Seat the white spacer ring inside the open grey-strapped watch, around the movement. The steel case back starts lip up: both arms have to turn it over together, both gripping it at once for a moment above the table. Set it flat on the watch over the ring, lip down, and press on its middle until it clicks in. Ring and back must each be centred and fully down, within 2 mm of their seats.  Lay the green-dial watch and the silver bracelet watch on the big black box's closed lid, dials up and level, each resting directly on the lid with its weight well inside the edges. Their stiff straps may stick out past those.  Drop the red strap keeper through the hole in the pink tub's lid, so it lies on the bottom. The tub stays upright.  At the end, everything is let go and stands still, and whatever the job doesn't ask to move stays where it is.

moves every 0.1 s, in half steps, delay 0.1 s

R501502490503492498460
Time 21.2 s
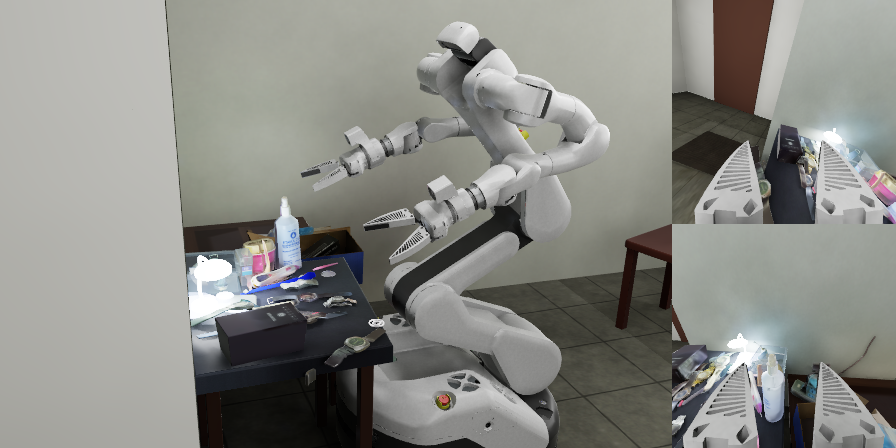C520 R470653761410533471468497595119e631607795 L516653635412534468459474587119e665607706

R503504480505482497460
R504504463506472494460
R506506453509466492460
R505504449509462492460
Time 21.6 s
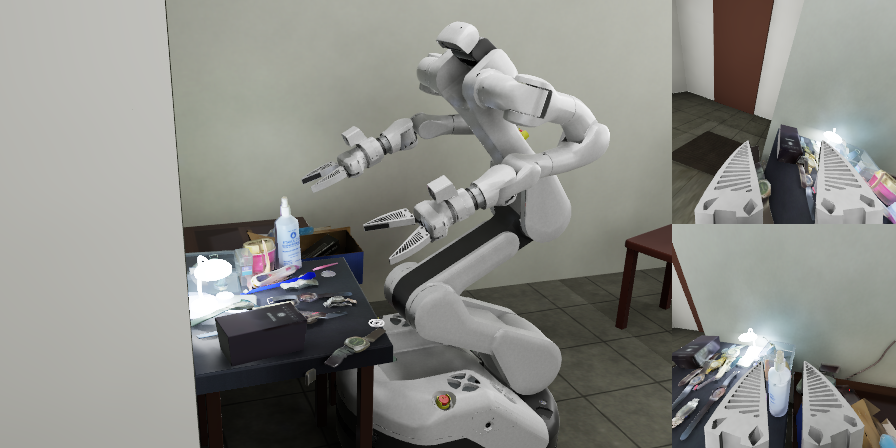C520 R472655756417538460455495589054e627612801 L516653635412534468459474587119e665607706

R505504449510462494484
R504504450510462494500
R504504450509462492500e399556578
R503506452510462494500e388548578
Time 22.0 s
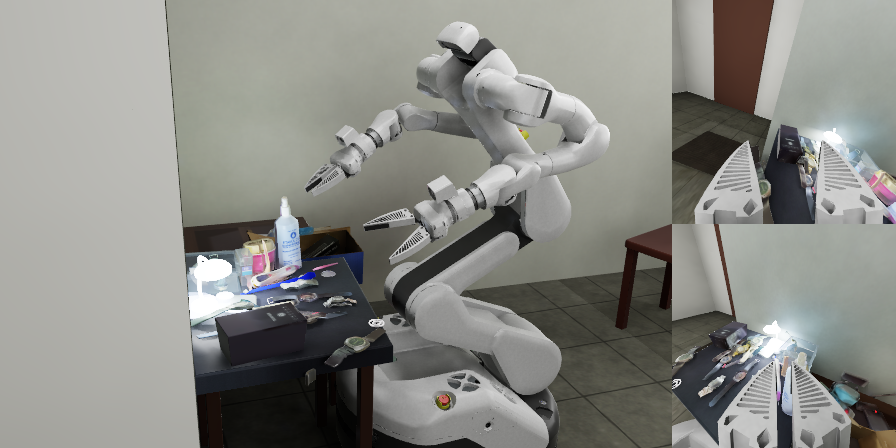C520 R474657747433546442432492573025e613623814 L516653635412534468459474587119e665607706

R505506451512462493500
R504506454512464493500
R502506455513462495500
R500508456513462495500
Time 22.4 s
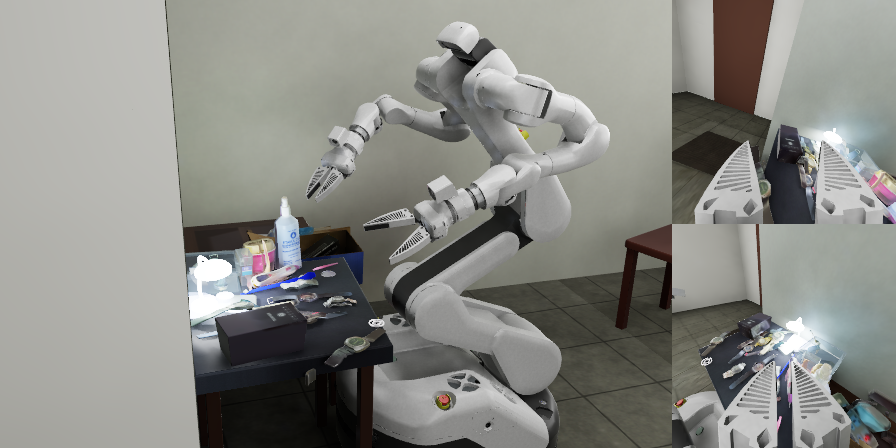C520 R476659737453555431415492551025e589630827 L516653635412534468459474587119e665607706

R498508455513464495500
R500510452513464495500
R500510452516464496500
R498512453517464497500e352460520
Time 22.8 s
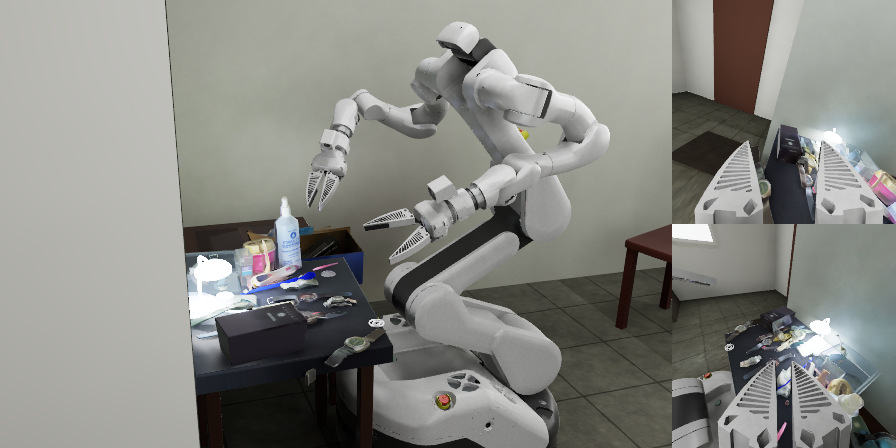C520 R478663727476563426404494527025e562630835 L516653635412534468459474587119e665607706

R494512453518464499500
R490514450519464501500
R482508448520466503500
R474506446522468506500
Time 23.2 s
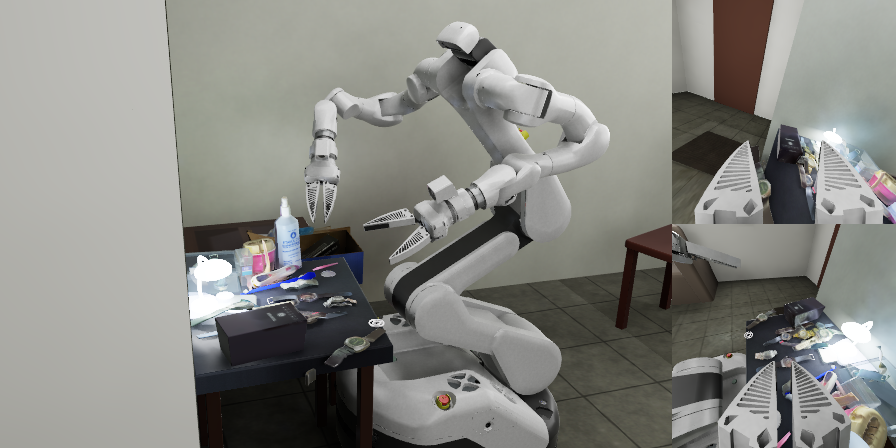C520 R483670717499573432400498500025e534622835 L516653635412534468459474587119e665607706

R465504442522468510500
R459508436524470514500e372500400
R460508426524472514500e380502382
R465492435514480513500e412492410
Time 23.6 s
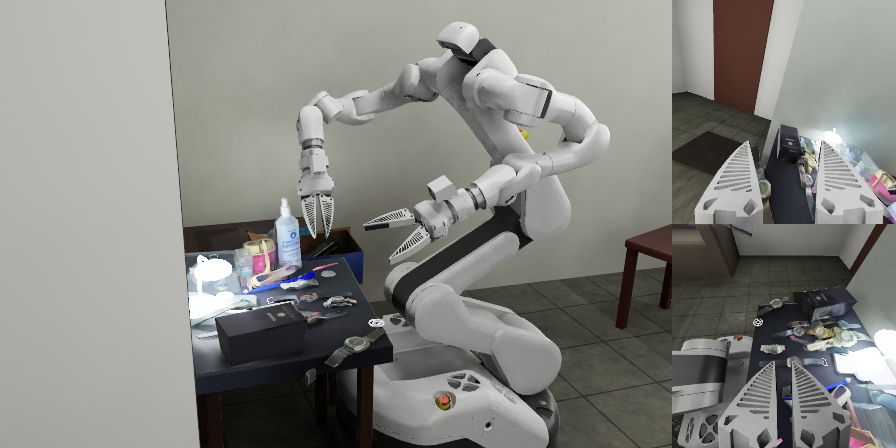C520 R483679709512584447402500478025e512619823 L516653635412534468459474587119e665607706

R464488437512484514500
R482520444520484511500
R483508443515486510500
R482510441515486510500
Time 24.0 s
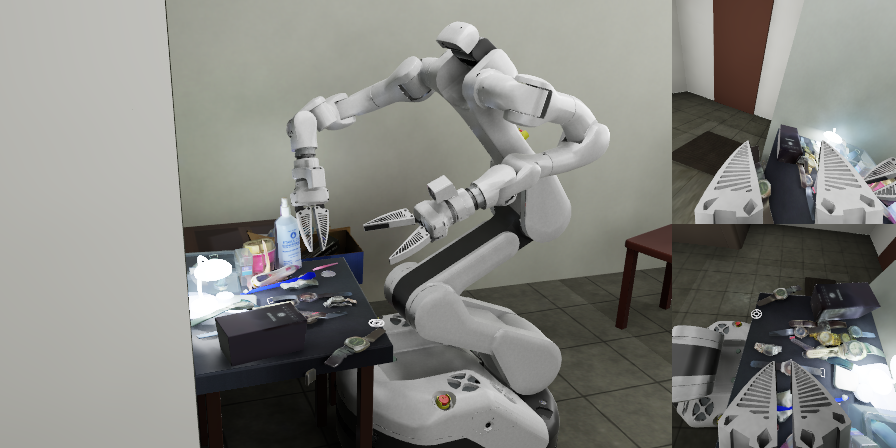C520 R480683698512591460406497465025e497617804 L516653635412534468459474587119e665607706

R487528441519484510500e446458404
R486516443515486510500e453454414
R475508440514484513500
R486526439519482510500
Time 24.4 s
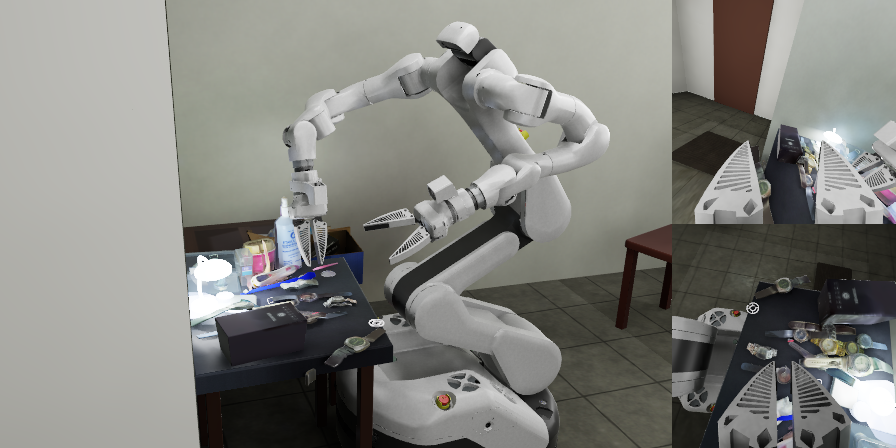C520 R479690689511596474410498456025e489612787 L516653635412534468459474587119e665607706

R492520442517484509500
R494524448515486510500e490464406
R495534459517488509500e497466414
R491526459512490509500
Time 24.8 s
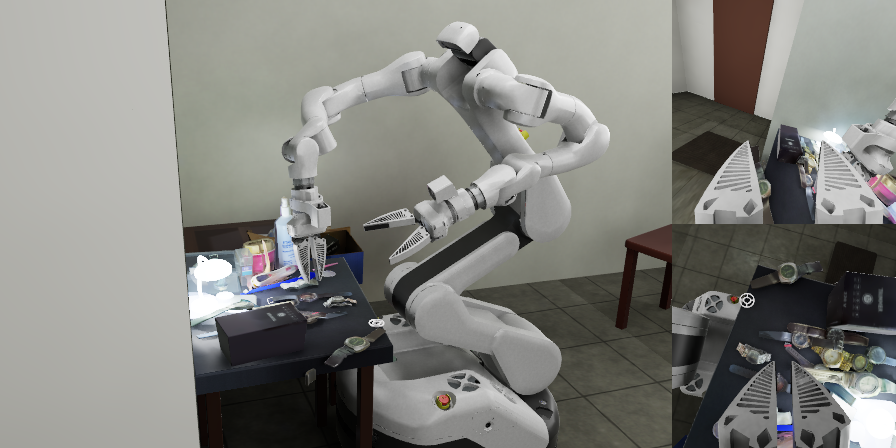C520 R478698681508599489415500447025e486607768 L516653635412534468459474587119e665607706

R496522465509492508500
R498514480507494505500
R499512489505496504500e501482474
R497516495e500482479
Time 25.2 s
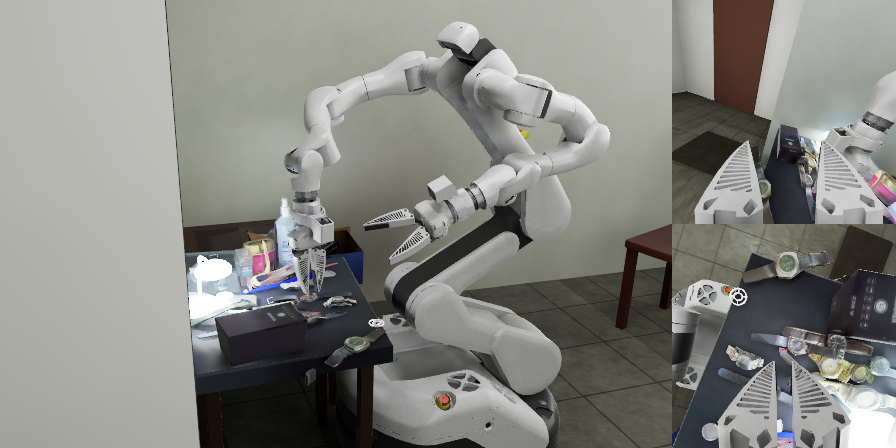C520 R477703677504600496418501443025e488605757 L516653635412534468459474587119e665607706

R496510493502498503500
R495510496504500502500
R498510497
R501510497504498502500
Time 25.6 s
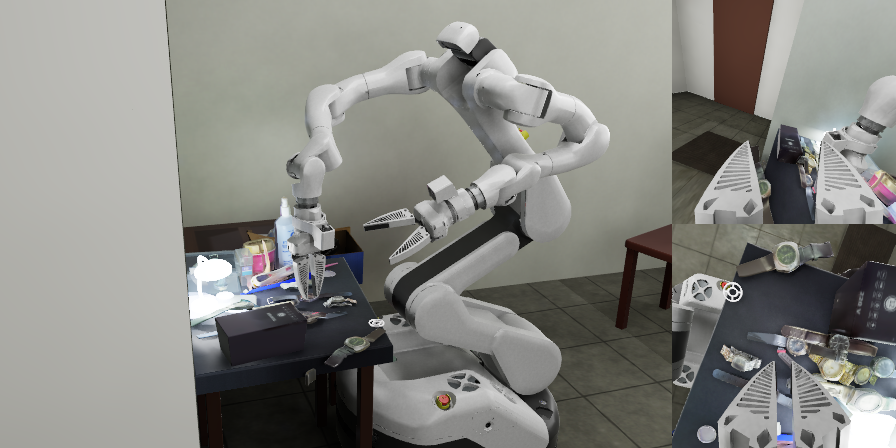C520 R476706676502600498418500443025e488603754 L516653635412534468459474587119e665607706

R503514501
R502512499
R501512502501500502500e501492490
R502508499e500490491
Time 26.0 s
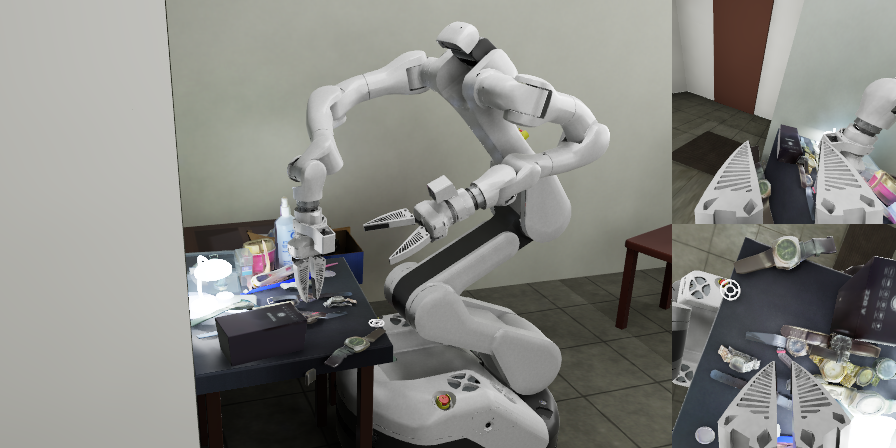C520 R477708676501600500418501443025e489604752 L516653635412534468459474587119e665607706

R497496495
R496496498
hold
hold
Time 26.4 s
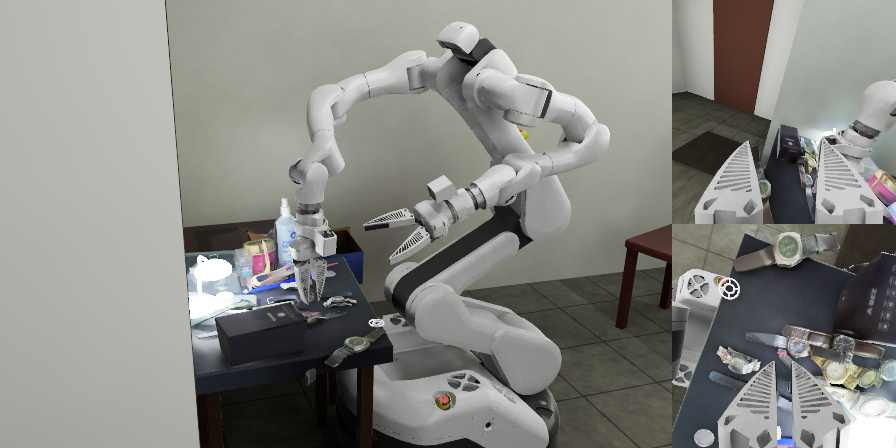C520 R477709676500600500418500443025e489603751 L516653635412534468459474587119e665607706

R512504498500500500493
R521510497502502499493
R525512500
R519516501
R512518500
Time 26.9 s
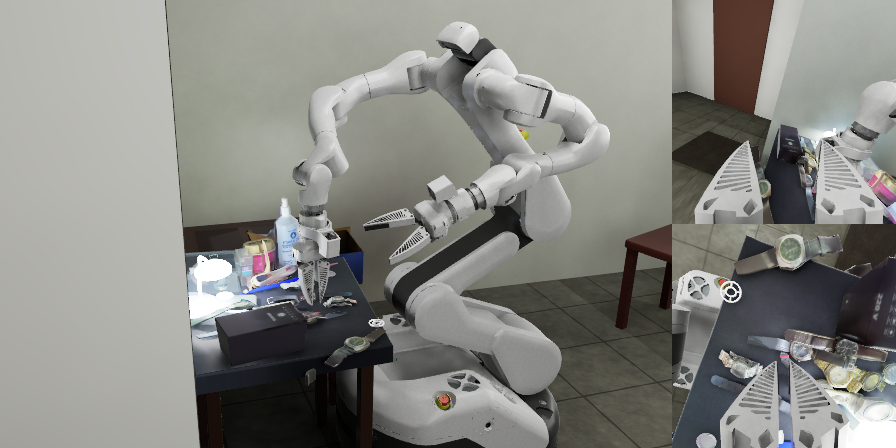C520 R479710675500600500418500443018e490604750 L516653635412534468459474587119e665607706

R510518501
R508518502
R507516501
R505516501
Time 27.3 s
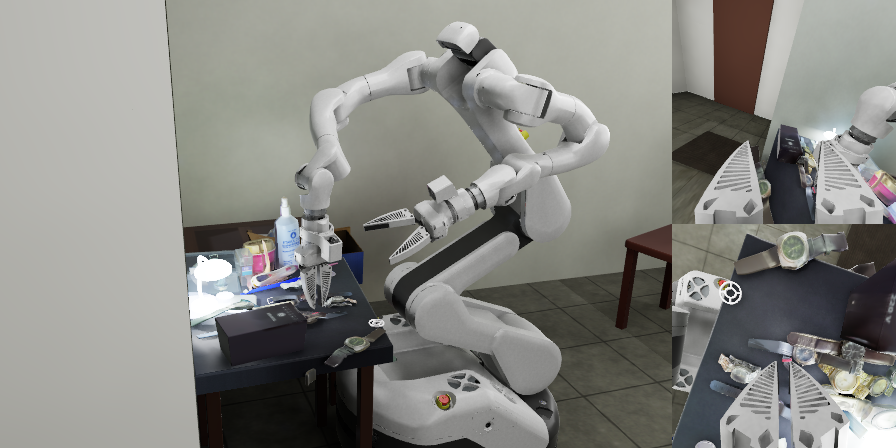C520 R480712675501600500417501444018e491605750 L516653635412534468459474587119e665607706

R504514502
R503512501
R502508499
R500506500
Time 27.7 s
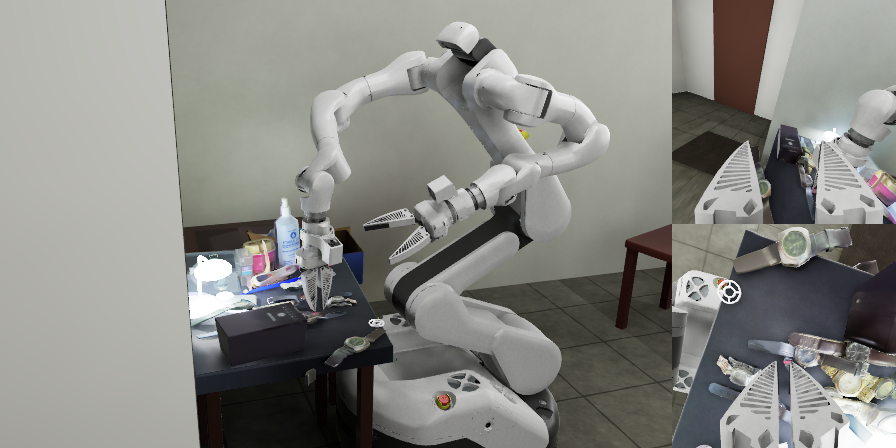C520 R481714675501600500417501444018e492606750 L516653635412534468459474587119e665607706

R501506502
R501506502
hold
hold
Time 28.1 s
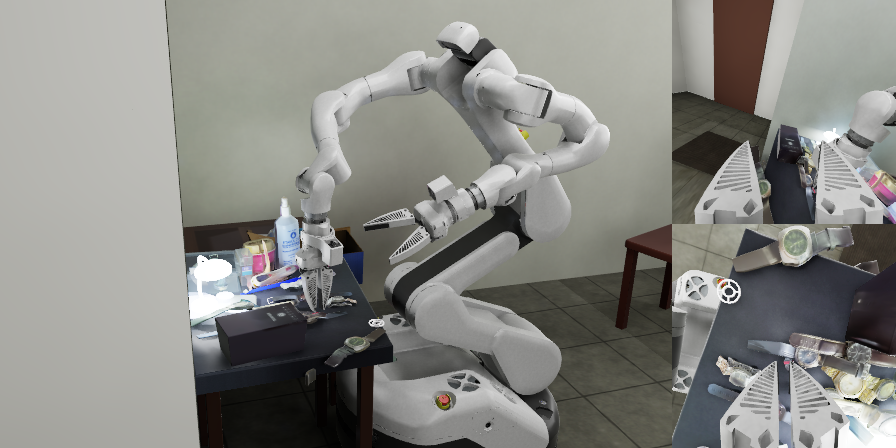C520 R481715675501600500417501444018e492607750 L516653635412534468459474587119e665607706

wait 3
R500502500
R500506500
R500508500
R500508500
R500506500
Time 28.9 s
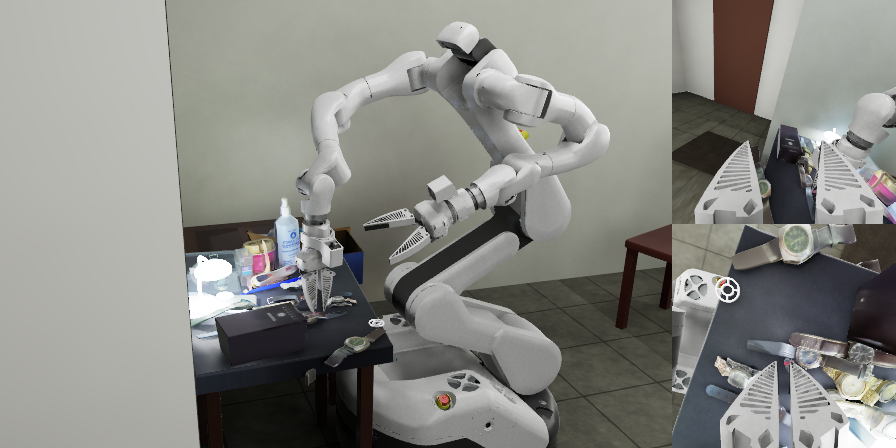C520 R481716675501600500417501444018e492607750 L516653635412534468459474587119e665607706

R505502501
R509498504
R513494506
R514494508
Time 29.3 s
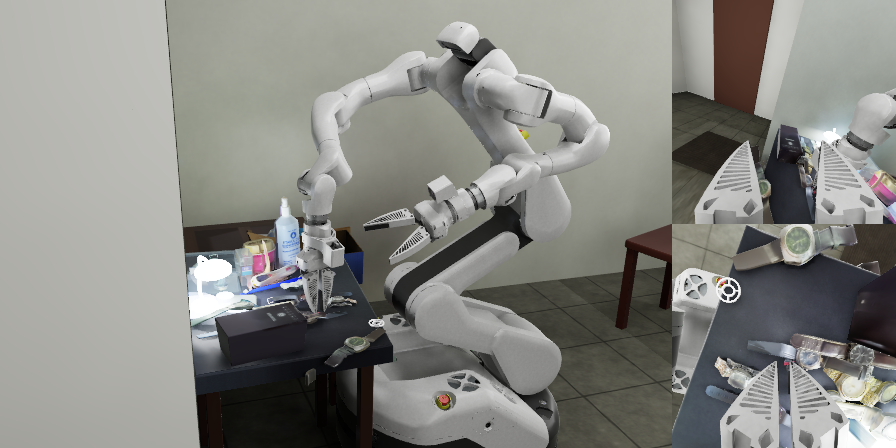C520 R482716676500600500418500443017e492607750 L516653635412534468459474587119e665607706

R508500507
R507504505
R511506507
R510502506
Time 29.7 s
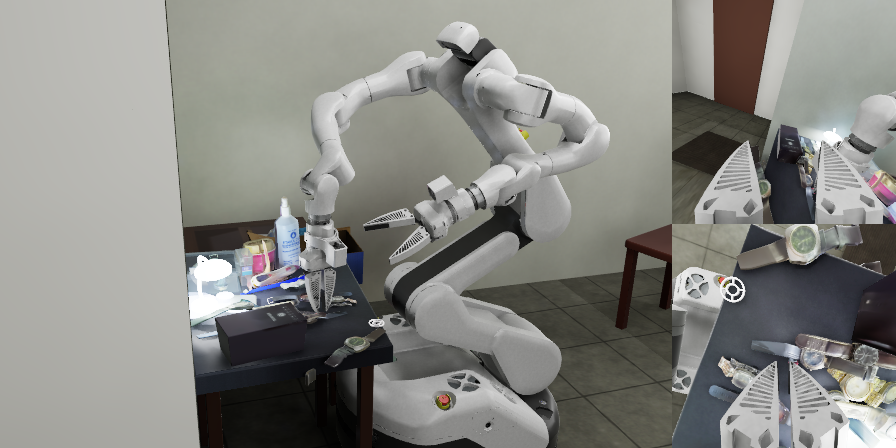C520 R483716676500600500418500443017e492608751 L516653635412534468459474587119e665607706

R510502506
R510500506
R510498506
R509498504
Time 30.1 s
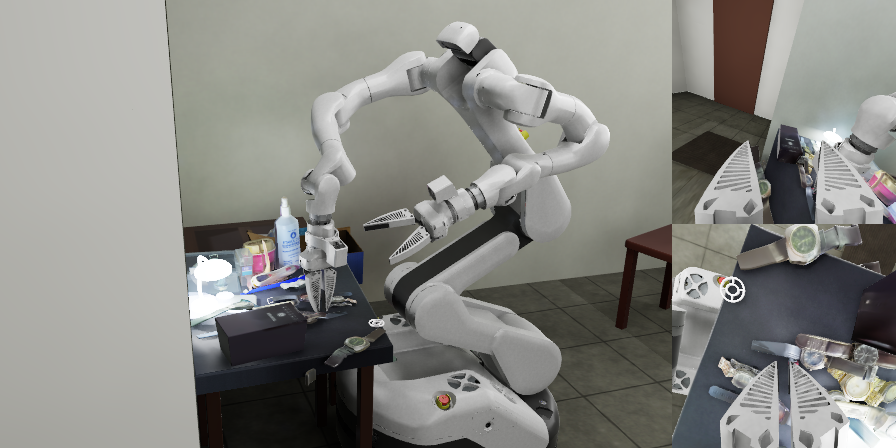C520 R483716676499600500418499443018e492608751 L516653635412534468459474587119e665607706

R500500500500500500500
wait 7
R504500502
R507500505
R510500506
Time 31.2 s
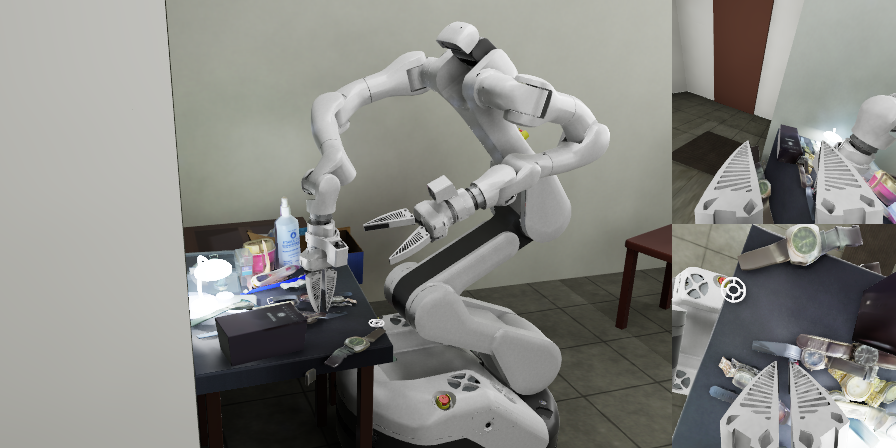C520 R483716677499600500418499443018e492608752 L516653635412534468459474587119e665607706

R508500507
R509502508
R511502507
R510502506
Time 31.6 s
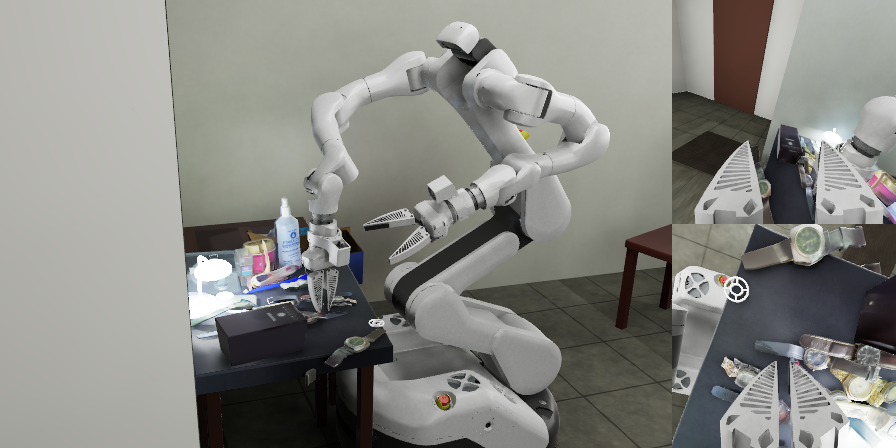C520 R484716677499600499418498442018e492608752 L516653635412534468459474587119e665607706

R509500504
R507500505
R507500505
R506500503
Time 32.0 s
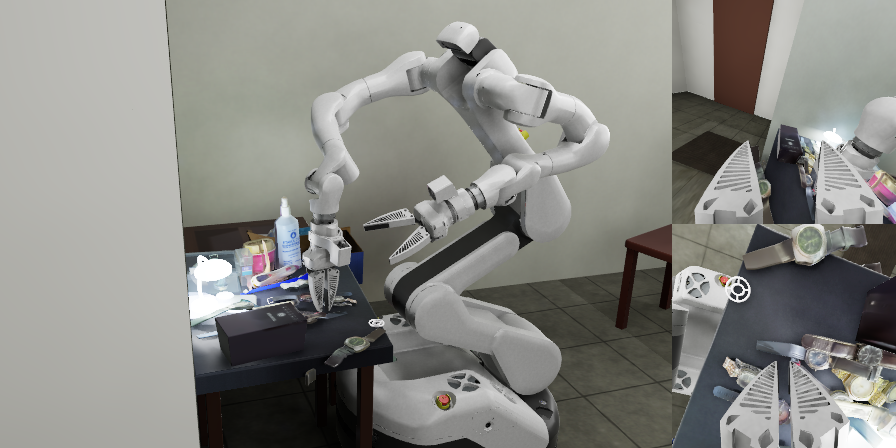C520 R485716678499600500418499442018e491608753 L516653635412534468459474587119e665607706

R504500502
R500500500
hold
hold
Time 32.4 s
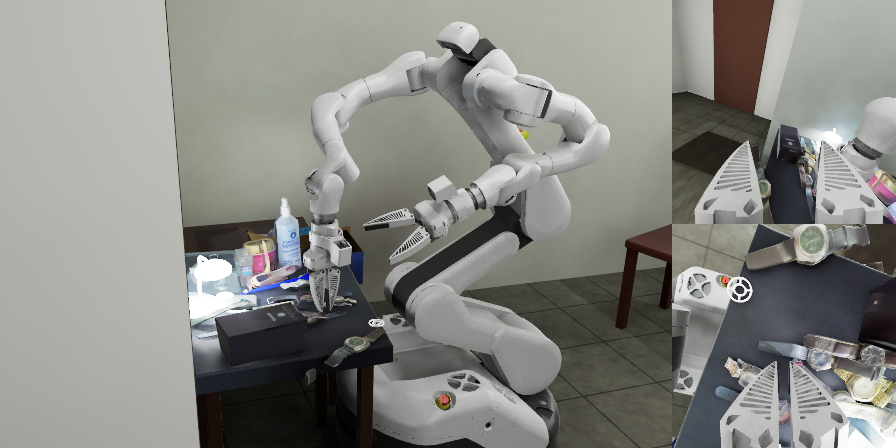C520 R485716678499600500418499443018e491608753 L516653635412534468459474587119e665607706

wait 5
R500494500
R500488500
R493488495500502500500
R481490490
R479492487
